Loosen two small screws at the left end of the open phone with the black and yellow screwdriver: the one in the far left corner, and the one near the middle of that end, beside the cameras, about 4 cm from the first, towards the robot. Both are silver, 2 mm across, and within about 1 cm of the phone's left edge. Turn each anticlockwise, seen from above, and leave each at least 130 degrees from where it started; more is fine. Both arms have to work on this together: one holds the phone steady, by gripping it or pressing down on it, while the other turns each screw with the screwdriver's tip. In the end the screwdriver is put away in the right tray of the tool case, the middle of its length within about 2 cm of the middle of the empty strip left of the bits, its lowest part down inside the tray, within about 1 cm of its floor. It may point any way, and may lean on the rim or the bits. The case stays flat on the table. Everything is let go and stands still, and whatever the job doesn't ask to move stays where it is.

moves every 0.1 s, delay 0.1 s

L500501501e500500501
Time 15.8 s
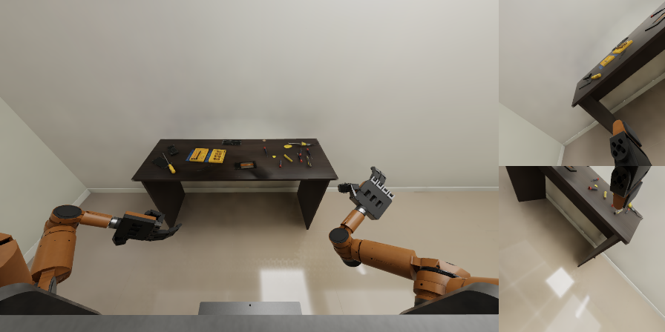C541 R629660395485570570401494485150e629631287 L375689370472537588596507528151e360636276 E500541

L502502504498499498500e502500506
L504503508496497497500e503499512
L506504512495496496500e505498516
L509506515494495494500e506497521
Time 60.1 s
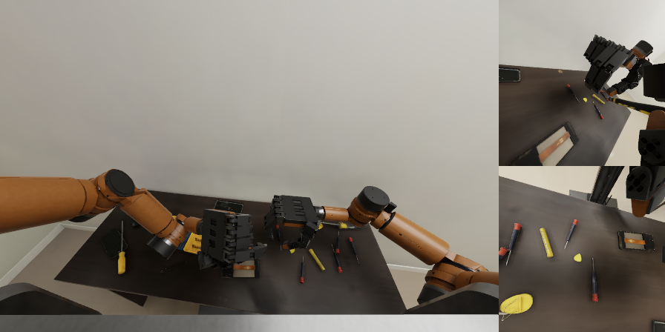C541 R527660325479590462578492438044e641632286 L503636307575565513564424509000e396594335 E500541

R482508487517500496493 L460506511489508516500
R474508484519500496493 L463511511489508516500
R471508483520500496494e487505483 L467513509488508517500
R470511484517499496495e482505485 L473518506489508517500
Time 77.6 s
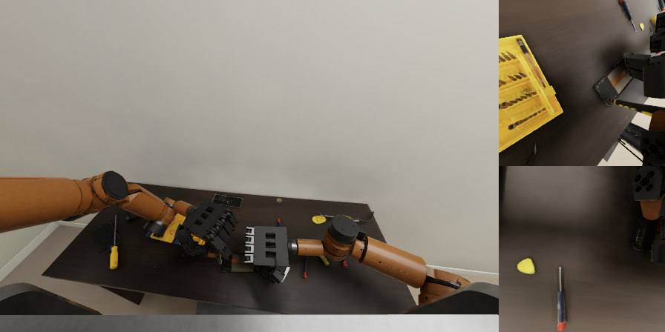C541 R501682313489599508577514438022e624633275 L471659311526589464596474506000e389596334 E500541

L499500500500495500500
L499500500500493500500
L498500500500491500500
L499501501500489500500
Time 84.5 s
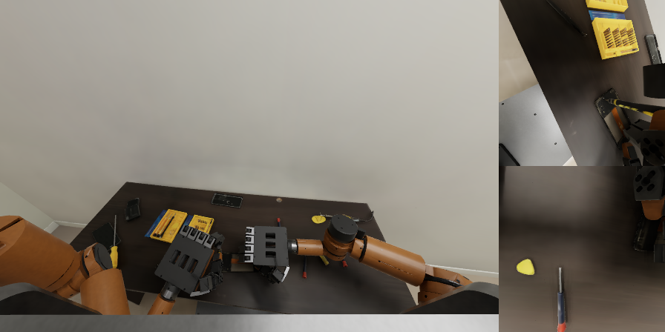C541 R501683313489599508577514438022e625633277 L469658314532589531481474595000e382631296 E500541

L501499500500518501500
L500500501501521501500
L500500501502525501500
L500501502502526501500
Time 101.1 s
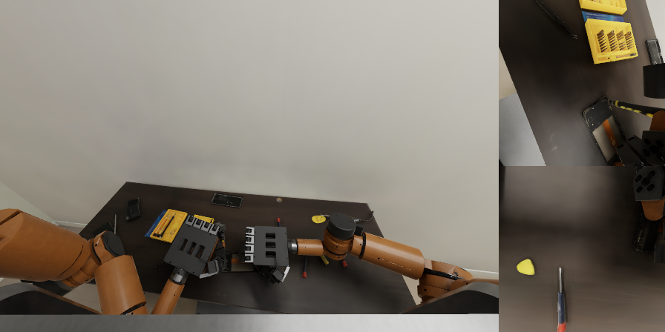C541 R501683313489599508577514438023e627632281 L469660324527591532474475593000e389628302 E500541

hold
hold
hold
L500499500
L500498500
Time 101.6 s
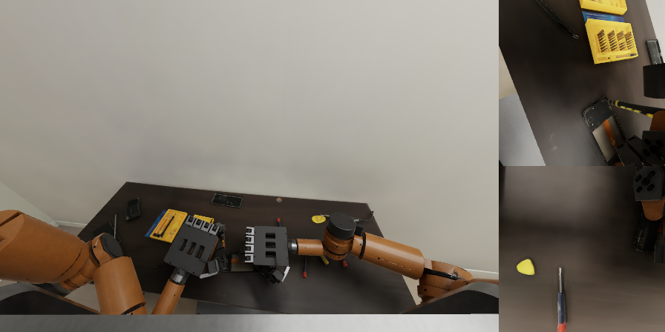C541 R501683313489599508577514438023e627632281 L469660324527591532474475593000e388628301 E500541

L500498500
L500498500
L500498500
L500498499
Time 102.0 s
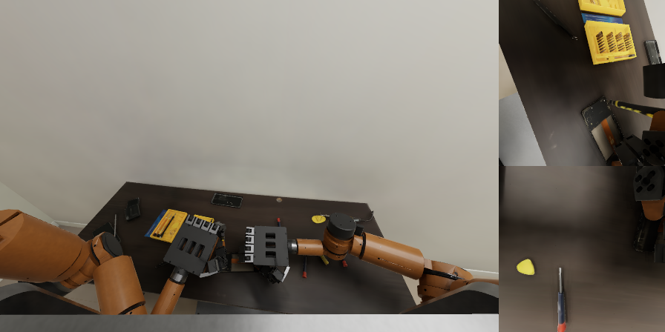C541 R501683313489599508577514438023e627632281 L469659324527591532474475593000e388628301 E500541

Le495503497
Le495503497
hold
hold
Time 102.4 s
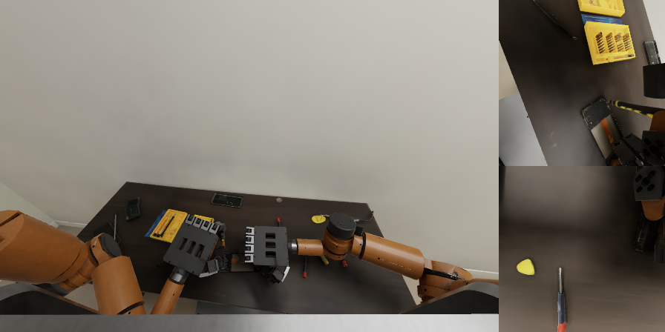C541 R501683313489599508577514438023e627632281 L469659324527591532474475593000e387629301 E500541

hold
hold
hold
L500501500500503500500
L501501501500507500500
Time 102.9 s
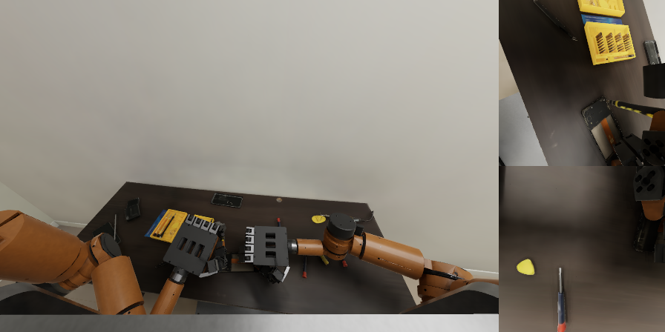C541 R501683313489599508577514438023e627632281 L469659324527591532475475593000e386628302 E500541

L501500501500513500500
L501499501500517500500
L501499501500521501500
L502500501500526500500
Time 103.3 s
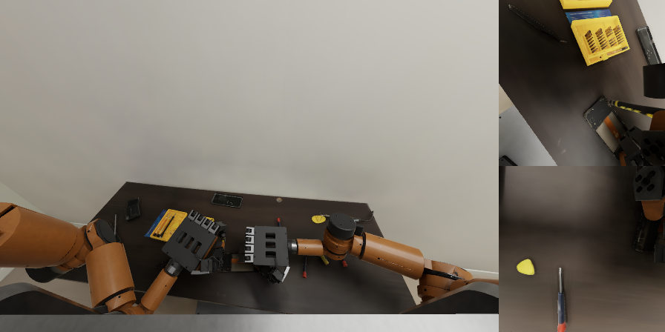C541 R501683313489599508577514438023e627632281 L471658324534591524496476597000e379622312 E500541

L500501503501526500500e481459545
L500500503501526501500e488455541
L502499503502526500500
L500500503502525500500
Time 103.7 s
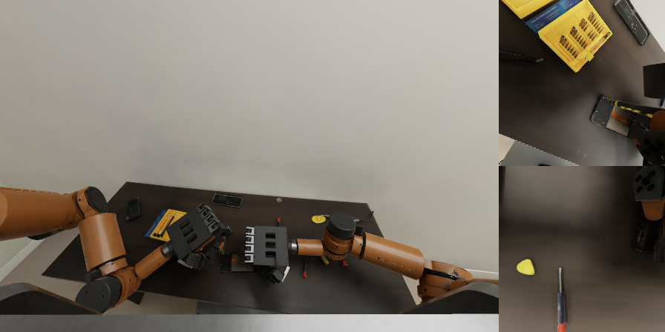C541 R501683313489599508577514438023e627632281 L472658323542591507536477591000e371606330 E500541

L501500501501526501500
L501499503502526500500
L501499502502525499500
L501501500502525500500
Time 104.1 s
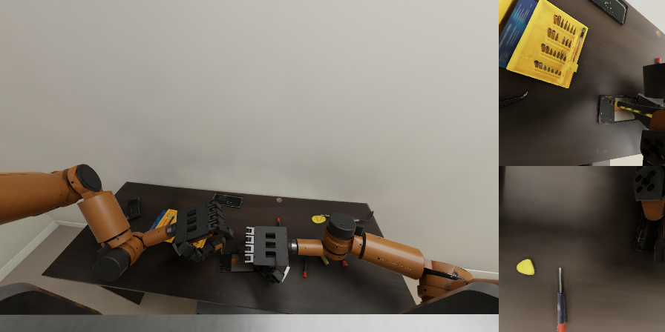C541 R501683313489599508577514438023e627632281 L473658322542590489569477569000e369592338 E500541

L501501500502526500500
L502502500501526499500
L502503500501521499500
L502503499502517500500
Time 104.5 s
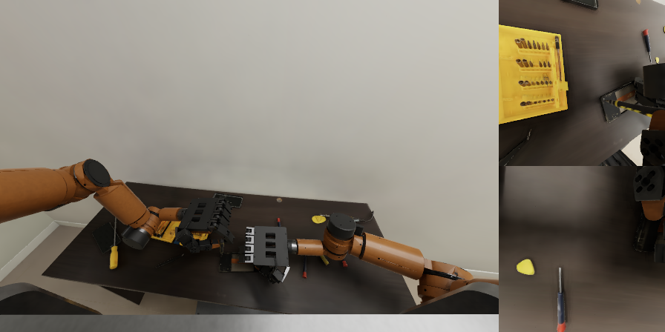C541 R501683313489599508577514438023e627632281 L473658321535590473590476537000e377590339 E500541

L501502499501512500500
L501502500501508499500
L501501499500504500500
hold
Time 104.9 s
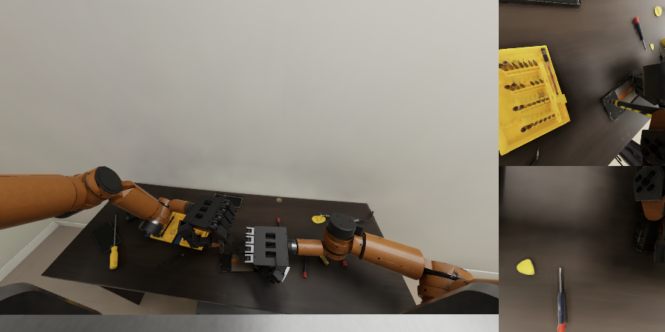C541 R501683313489599508577514438023e627632281 L473659321530590469595475520000e385594337 E500541

hold
hold
hold
hold
L500501499
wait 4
L501502500
L501503500
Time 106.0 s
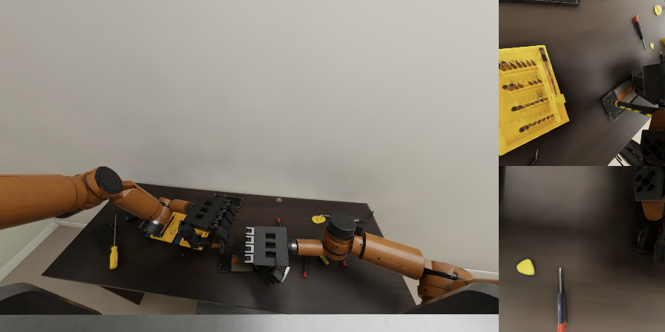C541 R501683313489599508577514438023e627632281 L473659320530590469595476520000e385594336 E500541

L501502500
L501502500
hold
hold
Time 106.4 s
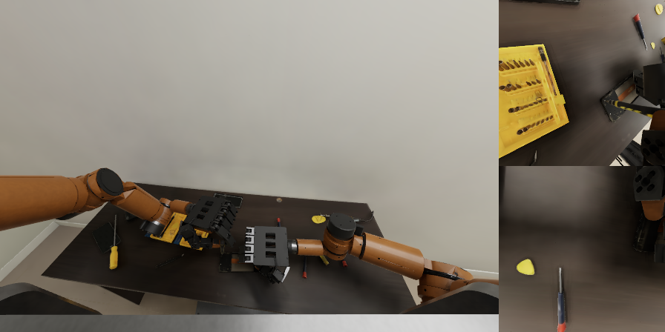C541 R501683313489599508577514438023e627632281 L474660320530590468595475520000e385595336 E500541

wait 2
L500500500
L500499500
hold
L501499500
hold
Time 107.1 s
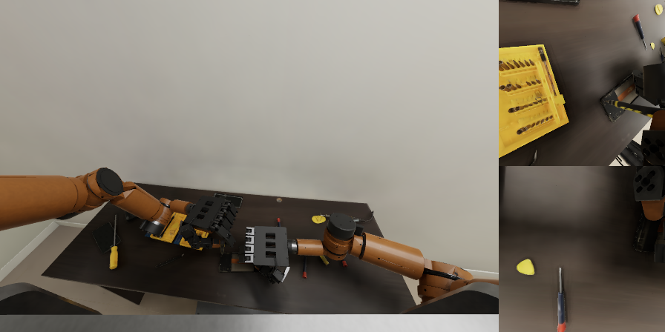C541 R501683313489599508577514438023e627632281 L474660320530590468595475520000e385594336 E500541

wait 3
L500501500
L500502500
L500502499
L500502499
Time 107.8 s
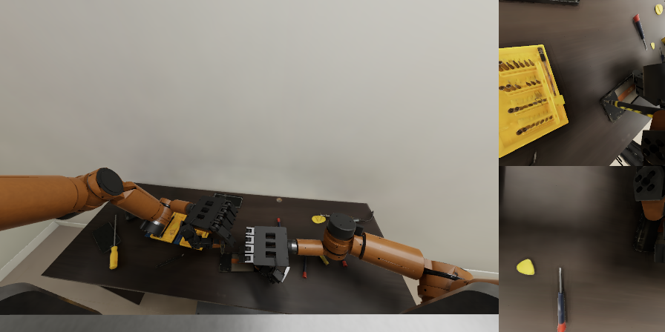C541 R501683313489599508577514438023e627632281 L474660320530590469595476520000e386594336 E500541

hold
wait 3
L500500500
L500499500
L499499500500500498500
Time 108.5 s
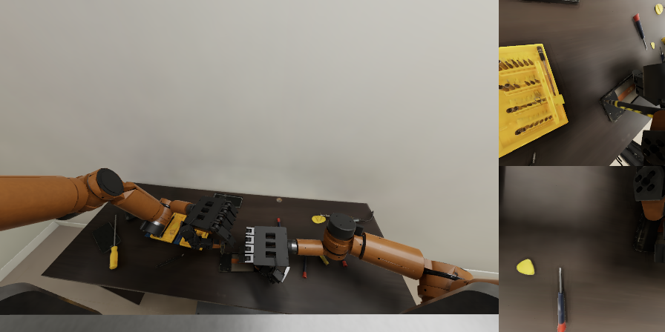C541 R501683313489599508577514438023e627632281 L474660320530590468595475520000e386595336 E500541

L499500501499500497500
hold
hold
hold
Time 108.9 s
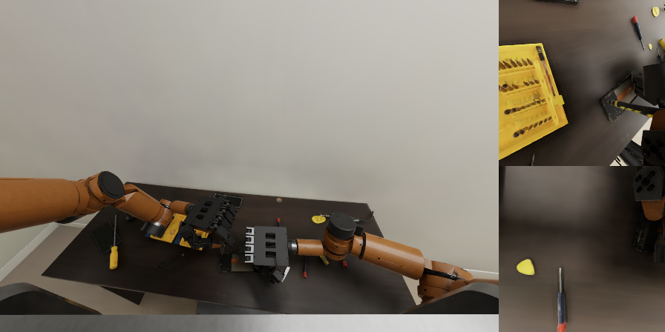C541 R501683313489599508577514438023e627632281 L474660320532589468594473521000e386597335 E500541

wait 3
L500500499
hold
L500502500
L500502500
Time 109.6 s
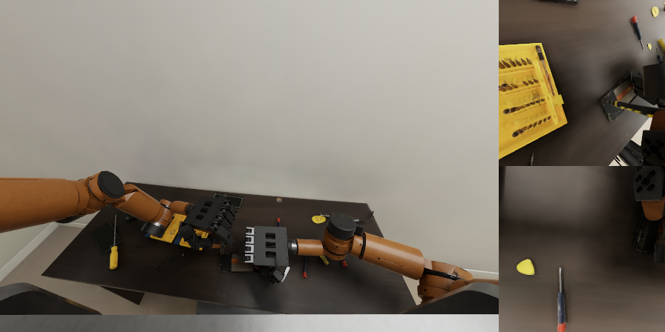C541 R501683313489599508577514438023e627632281 L474660320532589468594473521000e386597335 E500541

L501501499
hold
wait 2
L500501500500501500500
L500501499500503500500
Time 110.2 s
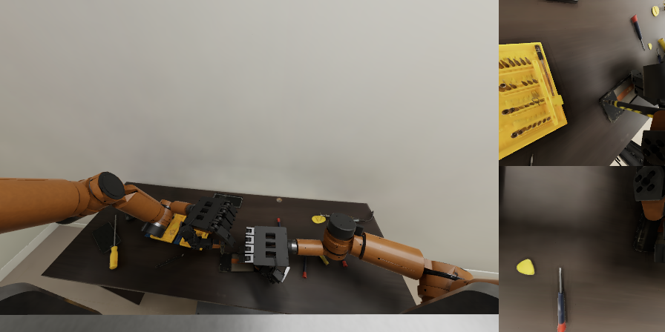C541 R501683313489599508577514438023e627632281 L474660320532589467594473520000e387597334 E500541

L500501499500504500500
L500500499500504500500
L501500499500503500500
L501501499500503500500
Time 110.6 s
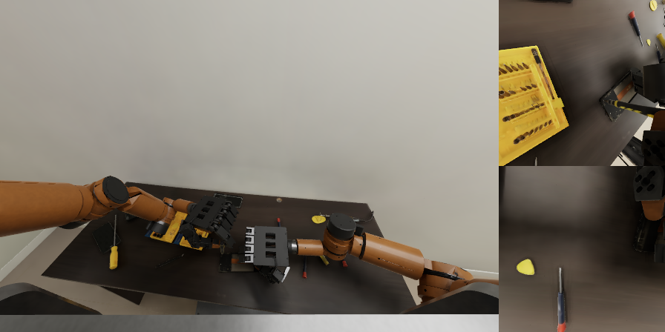C541 R501683313489599508577514438023e627632281 L474660320530589465595473515000e390600332 E500541

hold
hold
hold
hold
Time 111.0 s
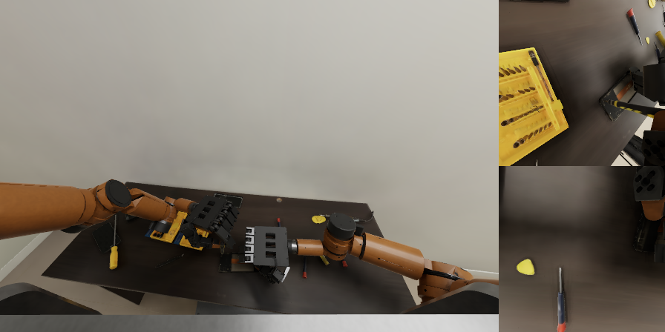C541 R501683313489599508577514438023e627632281 L474660320529589465596473513000e391601330 E500541

L499501500500499500500
L499501500500497499500
L498500501499494499500
L498500501499493499500
L497500502499491499500
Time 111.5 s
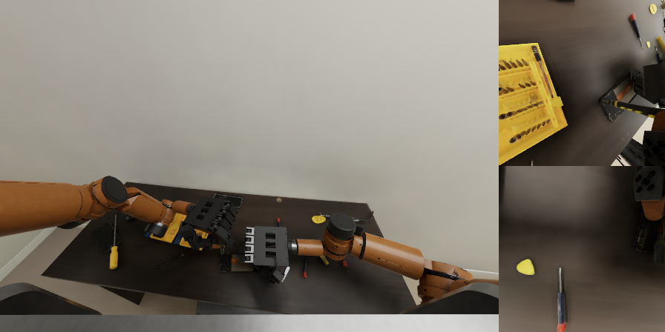C541 R501683313489599508577514438023e627632281 L474660320533588467594472519000e387599333 E500541

L497500502498489499500
L497500502497489498500
L497500502498489498500
L498500502498490499500
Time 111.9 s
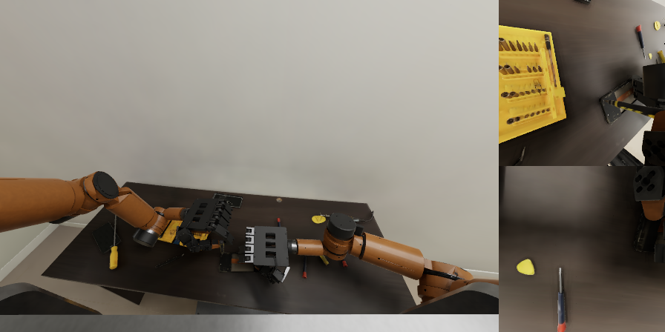C541 R501683313489599508577514438023e627632281 L473660321541587471589470535000e380597335 E500541

L498500502498492499500
L499501501499495499500
L499501501499497499500
hold
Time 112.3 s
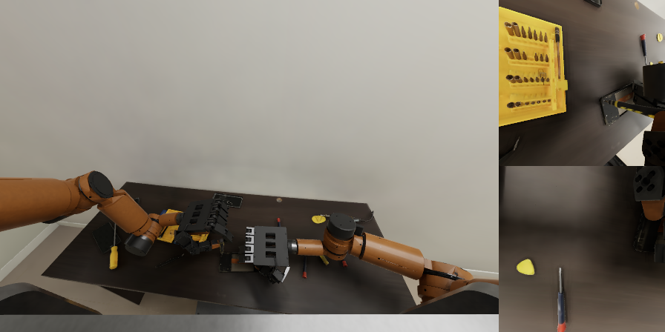C541 R501683313489599508577514438023e627632281 L472660322545585474584469545000e377597336 E500541

hold
hold
hold
R501494500 L500495499
R503488500 L501491499
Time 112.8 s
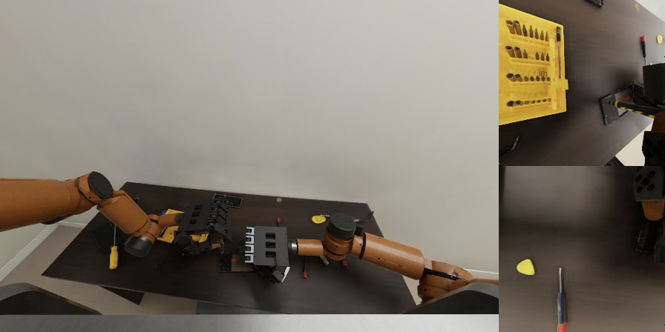C541 R501682313489599508577514438023e628631282 L472660322546585474583469546000e376597336 E500541

R510477499501500500505 L505483498
R517468498500500500505 L508476496501500500500
R521465501497497503505 L513472494504499497500
R522463503493495506505 L518470491507499495500
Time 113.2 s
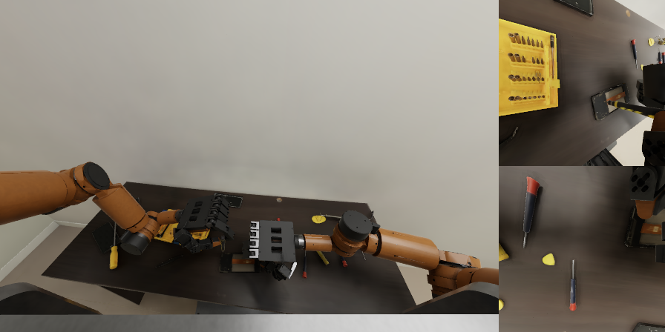C541 R506671312488599506578513438030e637628288 L475651321547585476583467546000e375591339 E500541

R519462507489495509500 L520474489510499493500
R515462508486494511500 L522478488512498490500
R514462510484494512500 L523480486512497490500
R514463510485493513500e493504501 L523481486513497490500
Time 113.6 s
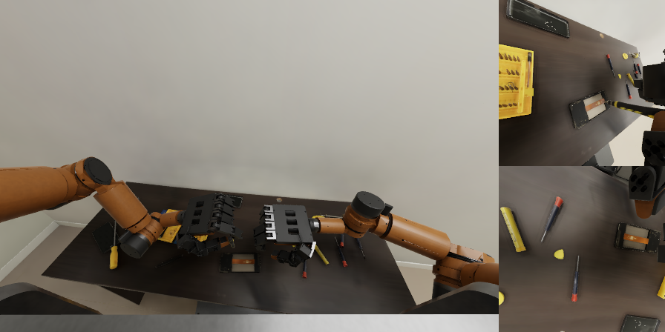C541 R514653313473595485581514444033e643626290 L484640316558581492576450541000e378588340 E500541

R513463510485493512506e490504503 L523481487513498489500
R513462509484493512506 L524480487513498489500
R513462509485493513500 L524480486514497489500
R512463509485494512500 L523481486514497489500
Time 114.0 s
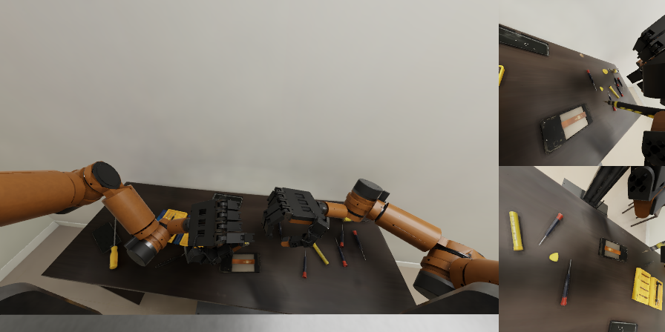C541 R520636316459581459585518450039e639627292 L495632311571570512564430531000e385591338 E500541

R508467506485494511505 L524481486513497489500
R504473503487494511505 L524481487513498489500
R493489496492496507500 L521483488512498491500
R482503491496498503500 L518485489510498492500
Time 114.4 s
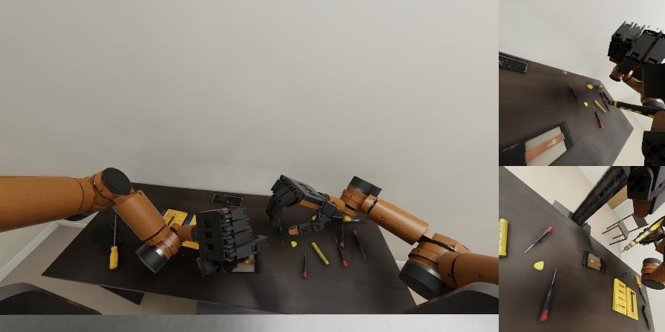C541 R522624317451563440586522454043e633627295 L505624305580552528549415517000e393594335 E500541

R483506490e480506492 L513489492508499494500
R485507491e485506491 L509492494506499496500
R492503495 L505496497502499498500
R498501499
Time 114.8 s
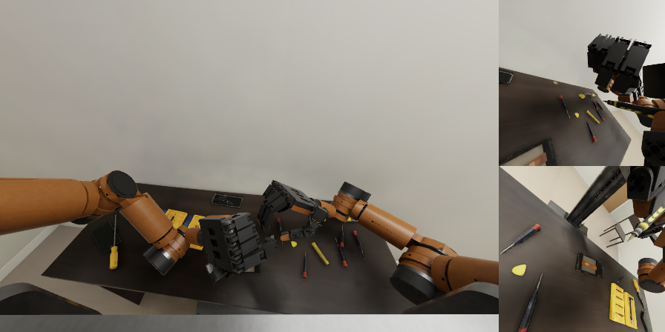C541 R516626314451561438586523454043e626628294 L510619302584542535542410509000e398594332 E500541

hold
hold
hold
R498503497
R495506494
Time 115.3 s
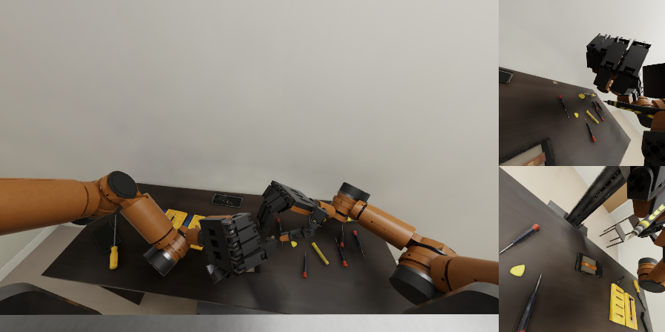C541 R515626314451561438586523454043e625628293 L510619302584542535542409509000e398595332 E500541

R493508491
R492509490
R493507492499500500495
R495505494499500500495
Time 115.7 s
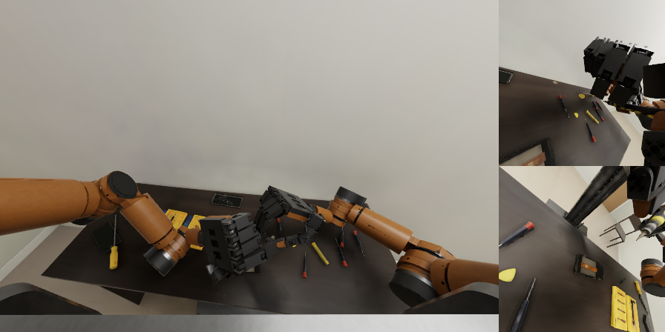C541 R512629310451561437586523454041e623629291 L510619302584542535542409509000e398595332 E500541

R497504496500500500493
R499502498500500500493
R499501499500500500492
R499501499500500500493
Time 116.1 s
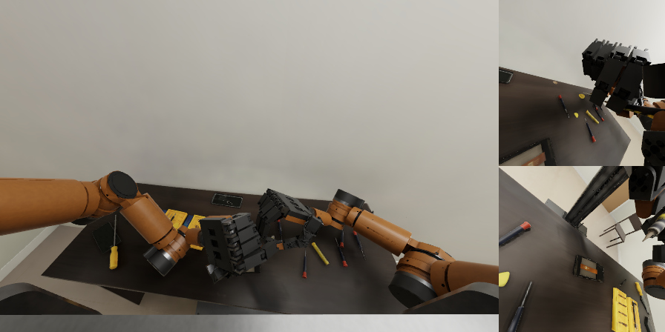C541 R511631309451560437586522454026e622630291 L510619302584542536542409509000e398595332 E500541

R500501500
hold
hold
hold
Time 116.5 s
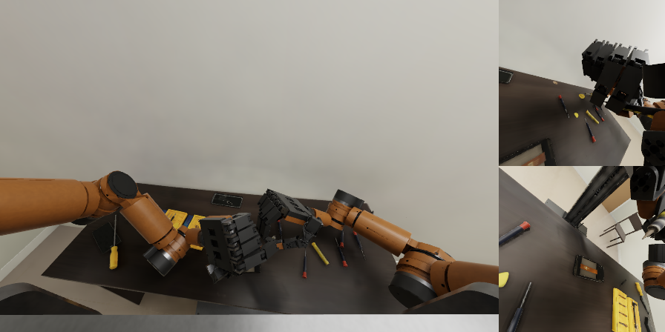C541 R511631309451560437586522454022e622630290 L510619302584542536542409509000e398595332 E500541

R500500500500500500493
R500500500500500500493
hold
hold
hold
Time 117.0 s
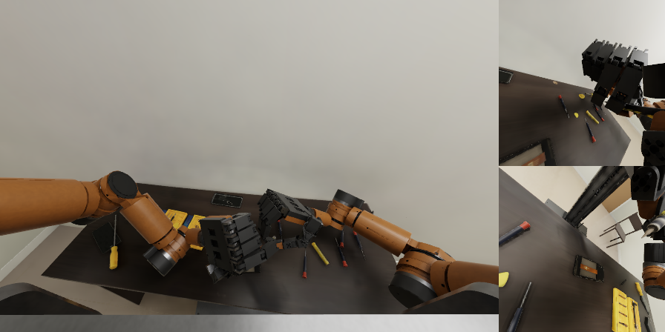C541 R511631309451560437586522454014e622630290 L510619302584542536542409509000e398595332 E500541

hold
R500500500500500500495
R500500500500500500495
hold
hold
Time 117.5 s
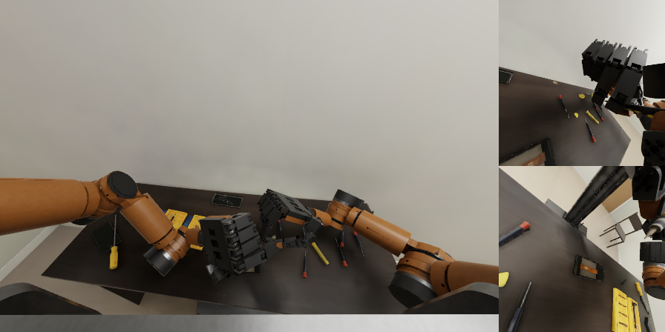C541 R511631309451560437586522454006e622630290 L510619302584542536542409509000e398595332 E500541

hold
hold
R500500500500500500495
R500500500500500500495
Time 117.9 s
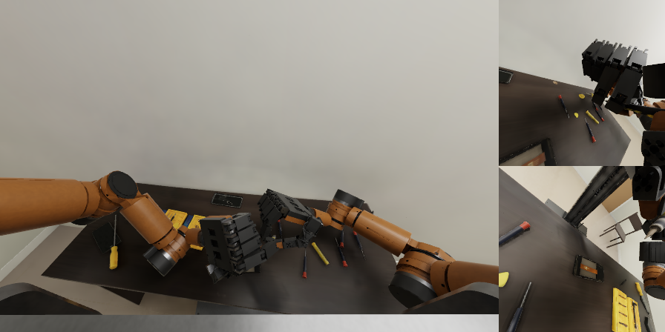C541 R511631309451560437586522454004e622630290 L510619302584542536541409509000e398595332 E500541

hold
hold
hold
hold
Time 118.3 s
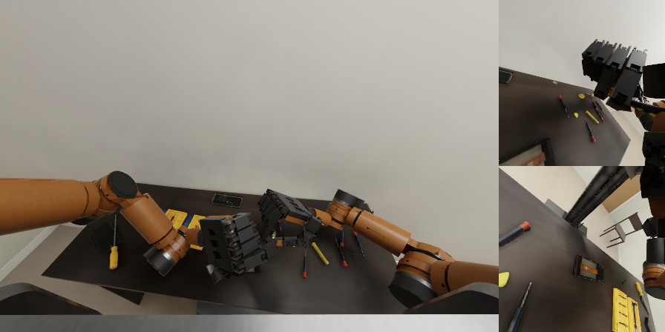C541 R511631309451560437586522454000e622630290 L510619302584542535541409509000e398595332 E500541

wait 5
L500500500500500500514
L500501500500500500510
L500501501501500500515
L500501501500500500507
L500501500500500500508
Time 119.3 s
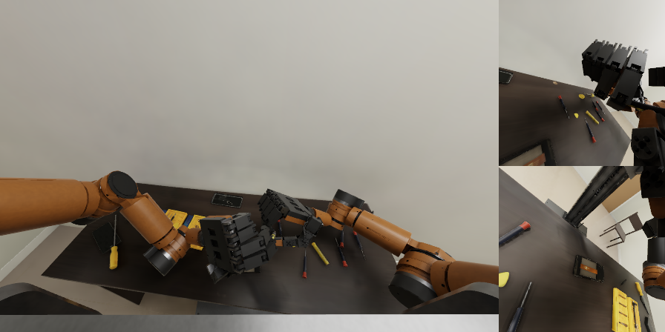C541 R511631309451560437586522454000e622630290 L510619302584542536541409509020e398595332 E500541

L500501500500500500505
hold
hold
hold
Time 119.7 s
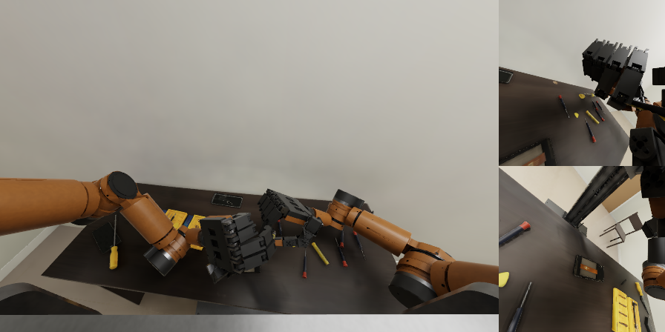C541 R511631309451560437586522454000e622630290 L510619302584542536542409509027e398595332 E500541

hold
L501500500500500500509
L501500500500500500509
L500500500500500500509
L500499501500500500507
hold
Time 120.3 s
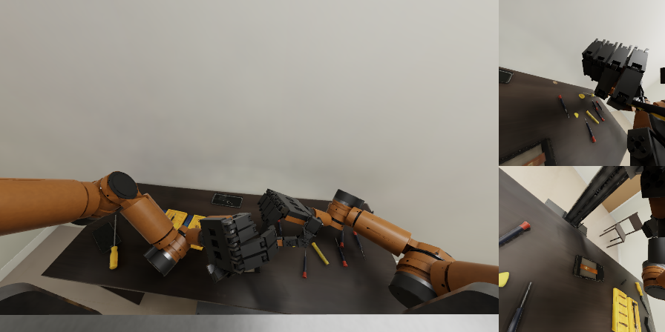C541 R511631309451560437586522454000e622630290 L510619302584542535542409509042e398595332 E500541

hold
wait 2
L499500498500496499500
L499500496499491498500
L498500494498487497500
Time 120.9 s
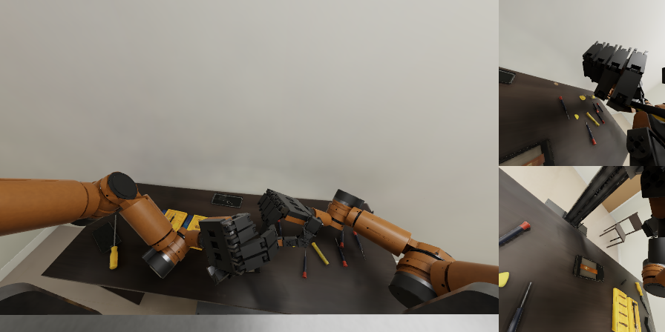C541 R511631309451560437586522454000e622630290 L510619302582541540540409511043e398596331 E500541

L498499493498484496500
L498499492497483496500
L498500492497484497500
L499500492496485498500
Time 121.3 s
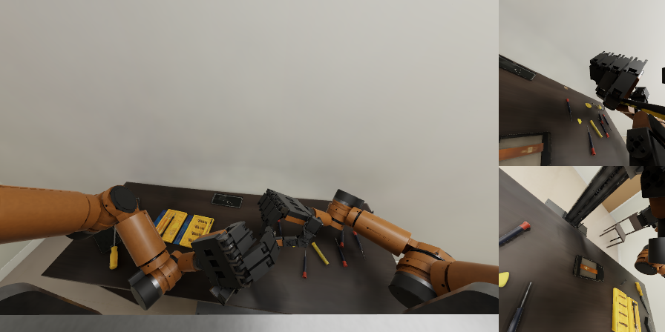C541 R511631309451560437586522454000e622630290 L509618299572537559530407521043e397605326 E500541

L500500493496486498500
L500500495497491498500
L500500496498495499500
hold
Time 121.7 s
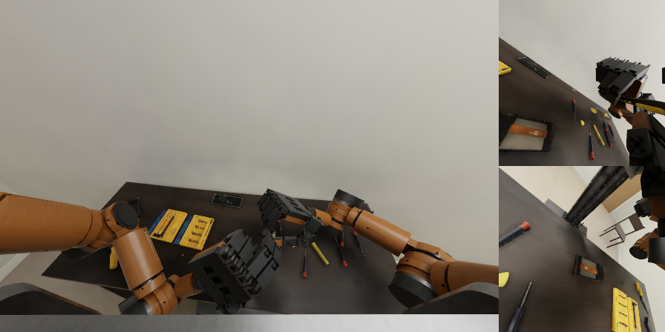C541 R511631309451560437586522454000e622630290 L509618297562538569523407530043e398613318 E500541

hold
hold
hold
L501500501500500500488
L501500501500500500488
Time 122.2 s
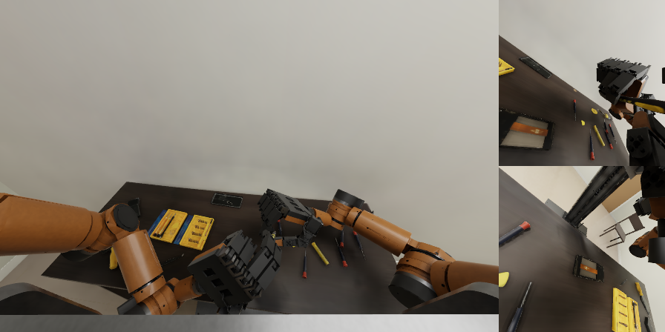C541 R511631309451560437586522454000e622630290 L509618297561538570523408531038e399614317 E500541

L500500500500500500492
L501500500500500500493
L501500501500500500492
L500500501500500500493
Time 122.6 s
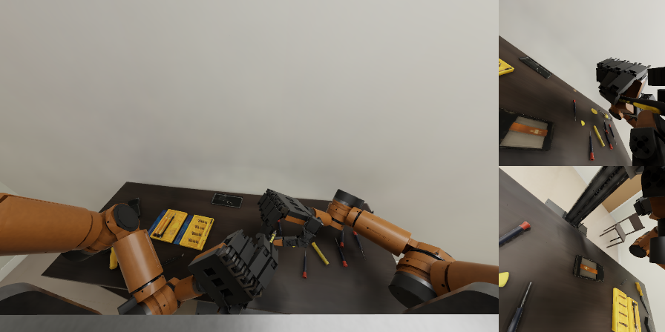C541 R511631309451560437586522454000e622630290 L509618297561538570523408531020e399614317 E500541

L500501501500500500493
L501501501500500500495
L501500500500500500495
L500500500500500500491
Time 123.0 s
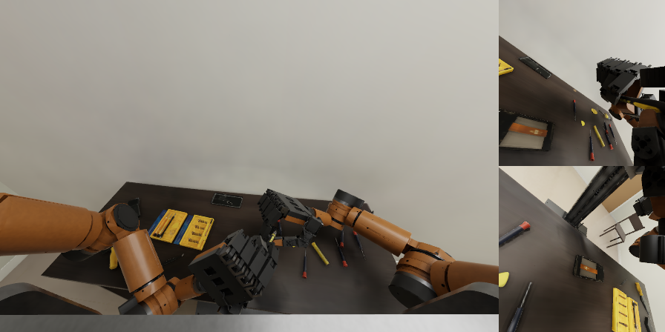C541 R511631309451560437586522454000e622630290 L510618297561538570523408531005e399614317 E500541

hold
L501500501
L501500501
hold
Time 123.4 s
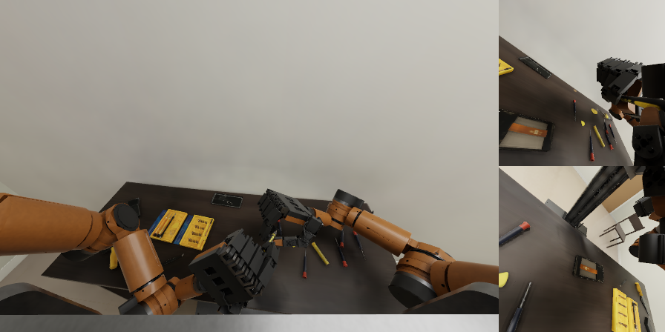C541 R511631308451560437586522454000e622630290 L510618298561538570523408531000e399614317 E500541

hold
hold
R500501500500500500521
R500501501500500500521
R501501501500500500527
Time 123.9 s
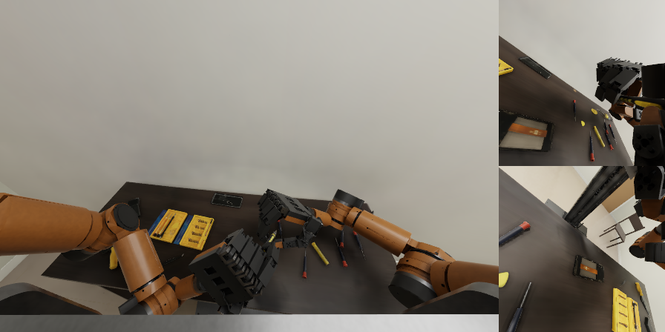C541 R511631309451560437586522454017e622630290 L510618298561538570523408531000e399614317 E500541

R501502500500500500516
R502502500500500500516
R503501499500500500511
R506497502
